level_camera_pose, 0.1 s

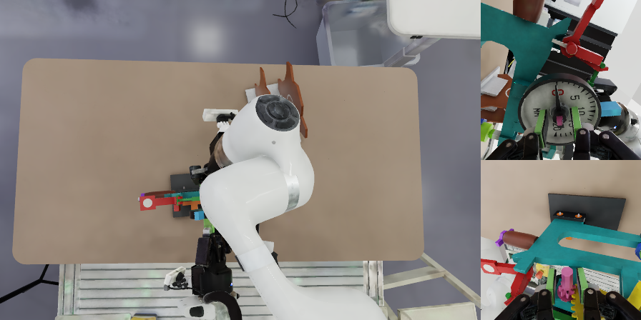R -21 797 14, -31 91 -29, 93 34 8, 25. L -15 803 -74, -7 -2 100, -43 -90 -5, 27. Camera 1020, 6 99 8, 100 -6 0
R495699253469591471593534508025 L496701232493498600457410495027

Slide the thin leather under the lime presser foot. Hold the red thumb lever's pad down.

R496695255469591471594534508025 L496701227493498600456410495028
